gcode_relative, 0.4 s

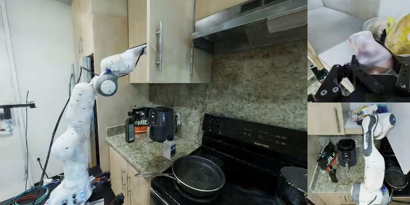R 745 33 683, 68 59 -44, 65 -76 0, 79. Camera -55 -735 576, 62 77 -15, 78 -63 1

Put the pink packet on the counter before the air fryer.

G91 G1 X-47.7 Y-3.3 Z6.1 A0.1 B0.1 C-4.5 S39.3
